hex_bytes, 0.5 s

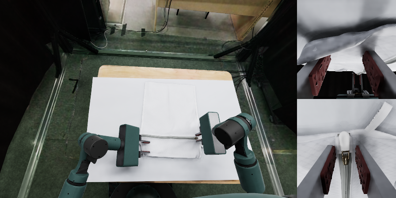R 268 650 104, -9 100 0, -1 0 -100, 20. L 32 667 64, 72 70 0, 1 -1 100, 33. Base. Head -9 66. Camera 684, 5 91 41, 100 -6 0

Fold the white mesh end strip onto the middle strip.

7AE70E6AC7EC80E7FD7E7800800800800800800A0F8008007FE800800
